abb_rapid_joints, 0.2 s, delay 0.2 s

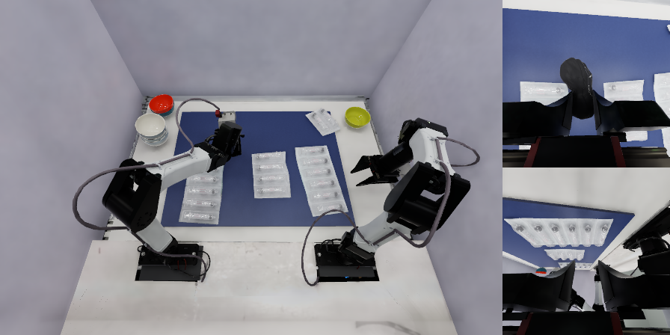R joints -29 96 77 -82 -13 51, 236 -356 144, -5 30 -95, -99 -15 1, 50. L joints -36 97 61 -6 -26 -27, 391 95 114, 79 -5 -61, 1 -100 9, 35. Camera -113 14 851, 48 0 -88, 0 -100 0
T_ROB_R: MoveAbsJ [-29.3,96.3,77.4,-81.8,-13.3,50.9], vmax, fine, tool0;
T_ROB_R: g_MoveTo 49.5;
T_ROB_L: MoveAbsJ [-35.7,97.3,61.5,-6.1,-25.8,-26.7], vmax, fine, tool0;
T_ROB_L: g_MoveTo 35.0;

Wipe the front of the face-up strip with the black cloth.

T_ROB_R: MoveAbsJ [-29.3,96.3,77.4,-81.6,-13.3,50.9], vmax, fine, tool0;
T_ROB_R: g_MoveTo 50.0;
T_ROB_L: MoveAbsJ [-18.8,84.7,52.5,-20.7,-32.9,-38.9], vmax, fine, tool0;
T_ROB_L: g_MoveTo 24.3;
